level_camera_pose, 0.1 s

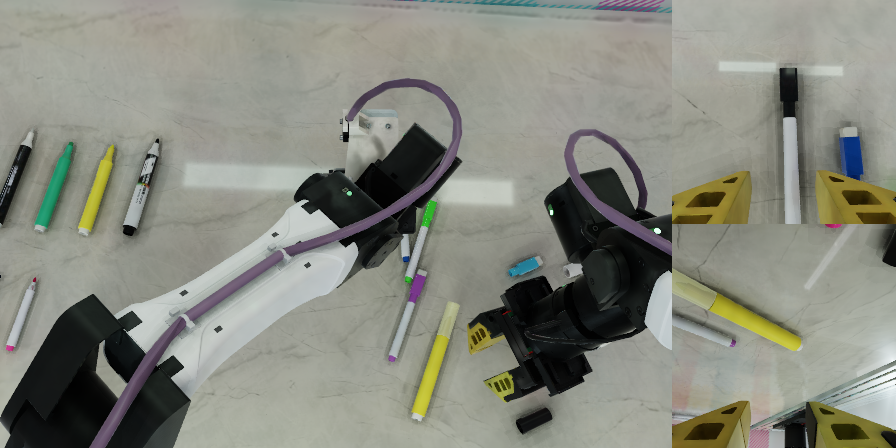R 154 658 97, -47 86 -20, 38 -1 -92, 27. L 38 711 311, 2 82 58, 100 -1 -1, 32. Camera 755, 0 94 35, 100 0 0
R539665274453586480538499408027 L509678328502582558600499499032

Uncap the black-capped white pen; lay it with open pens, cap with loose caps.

R539664274453586480538500408027 L511678327499580559600501500032
